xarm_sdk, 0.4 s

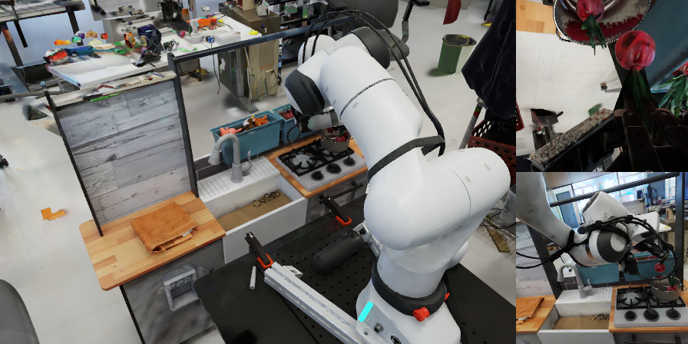R 702 -437 330, 43 -58 -70, 89 40 21, 10. Camera -240 464 1072, 66 -39 -64, -51 -86 0
arm.set_servo_cartesian([701.9, -436.9, 329.6, 163.3, 43.2, 102.8])
arm.set_gripper_position(97)

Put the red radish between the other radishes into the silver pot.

arm.set_servo_cartesian([688.3, -428.8, 260.5, 162.7, 45.6, 100.5])
arm.set_gripper_position(0)
